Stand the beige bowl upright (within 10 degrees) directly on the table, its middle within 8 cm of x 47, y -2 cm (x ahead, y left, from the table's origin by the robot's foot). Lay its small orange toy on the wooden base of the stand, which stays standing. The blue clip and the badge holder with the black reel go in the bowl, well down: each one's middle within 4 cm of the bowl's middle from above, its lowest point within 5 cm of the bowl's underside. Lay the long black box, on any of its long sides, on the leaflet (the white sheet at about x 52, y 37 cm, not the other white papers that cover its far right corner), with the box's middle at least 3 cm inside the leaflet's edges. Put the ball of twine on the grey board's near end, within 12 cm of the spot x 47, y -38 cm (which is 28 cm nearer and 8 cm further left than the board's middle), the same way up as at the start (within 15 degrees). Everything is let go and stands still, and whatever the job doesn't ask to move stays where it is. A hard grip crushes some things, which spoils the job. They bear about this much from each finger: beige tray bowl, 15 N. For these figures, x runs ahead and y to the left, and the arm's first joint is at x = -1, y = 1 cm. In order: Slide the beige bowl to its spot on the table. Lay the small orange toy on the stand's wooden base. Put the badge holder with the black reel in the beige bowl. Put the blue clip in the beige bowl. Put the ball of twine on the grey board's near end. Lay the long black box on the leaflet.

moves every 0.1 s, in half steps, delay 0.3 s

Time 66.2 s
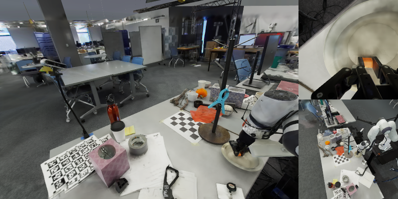C528 R601635347501599517400500504021e626477288

hold
hold
hold
hold
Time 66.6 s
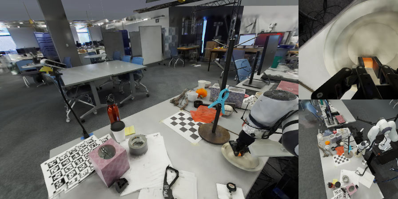C528 R601635347501599517400500504021e626477288

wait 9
R501476496
R499448496498498501490
R486422511
R475396528
R461400555515514500490
R453416576530530496490
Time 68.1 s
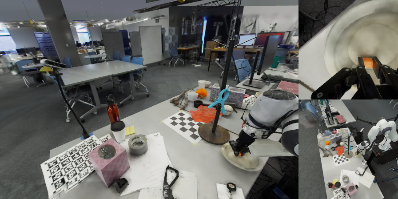C528 R601634346502599516400501503021e626476287

R434446589545546490490
R412474595551554488490
R412498595551554488490
R423518598551550488490
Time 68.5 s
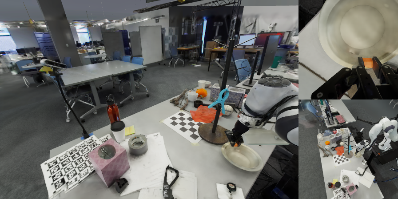C528 R597624354505597522401502512021e625473281

R447538589537532494490
R464550579521518500490
R481546565512508503490
R492534556507506506490
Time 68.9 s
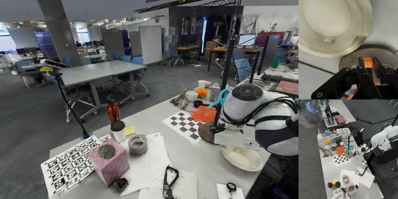C528 R585623362519590540407503537021e605481269

R491522539504504509490
R488514528501504511490
R486508519501502511490
R485504514500502508490
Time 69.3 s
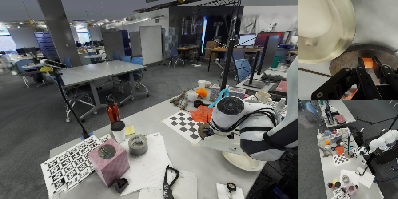C528 R583631370523586545409503541021e596492269

R492500506500502508490
R496494501500502506490
R496494499500502506515
R496494499500502506515
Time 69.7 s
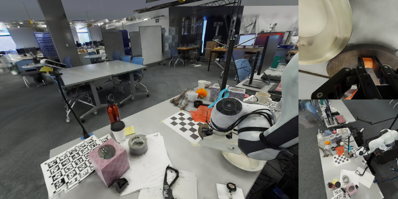C528 R583632371523586545409502541021e596494271

R496494499500502506515
R496494499500502506508
R496494501500502506500
R496494499500502506500
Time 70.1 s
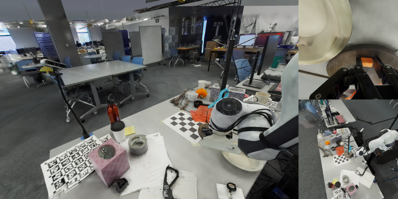C528 R583632371523586545409503541032e596494271

R498494499
R501494498
R502496499
R503496497
